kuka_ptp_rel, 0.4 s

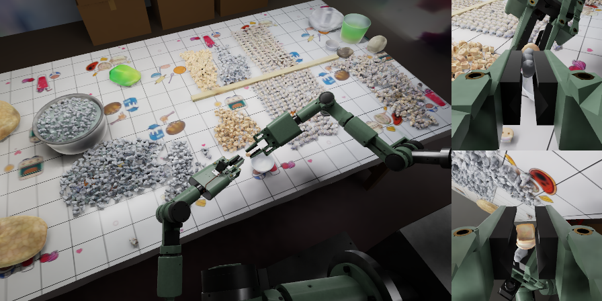R joints 142 -104 -71 -45 50 83 62, 515 108 110, -4 89 -44, -83 -28 -49, 13. L joints 77 86 -88 -100 -70 55 52, 487 176 131, 40 -88 -26, -91 -41 0, 7. Camera 3 437 973, 53 -23 -82, -40 -92 0

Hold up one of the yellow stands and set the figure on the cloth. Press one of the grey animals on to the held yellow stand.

R: PTP_REL {A1 0.22, A2 0.05, A3 -0.07, A4 -0.06, A5 -0.09, A6 0.18, A7 -0.05}
R: GRIP(0.0)
L: PTP_REL {A1 -0.68, A2 -0.39, A3 1.04, A4 -0.59, A5 2.03, A6 0.83, A7 -2.86}
L: GRIP(0.0)
